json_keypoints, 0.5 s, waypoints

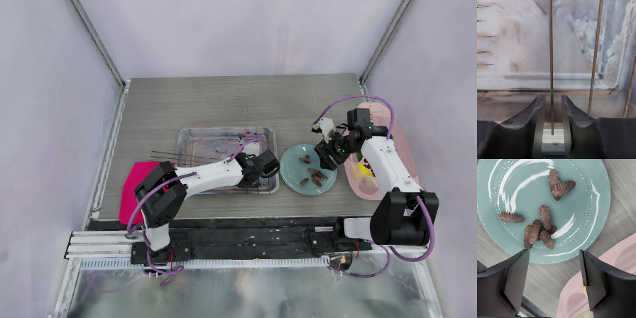R 265 -288 118, 34 35 -87, 72 -70 0, 60. L 222 -2 57, 48 -1 -88, -6 -100 -2, 17. Camera -154 37 941, 47 -1 -88, -5 -100 -1
{"right": {"points": [224.7, -330.1, 222.7, 236.4, -260.3, 117.9, 293.9, -315.9, 117.8]}, "left": {"points": [164.0, -0.7, 162.5, 220.7, -21.0, 57.0, 222.8, 16.2, 57.6]}}

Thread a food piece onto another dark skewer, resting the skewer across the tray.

{"right": {"points": [229.0, -276.4, 201.4, 220.7, -223.5, 86.8, 274.0, -283.2, 83.3]}, "left": {"points": [167.0, 7.9, 202.2, 222.7, -13.9, 96.4, 226.1, 24.1, 97.3]}}
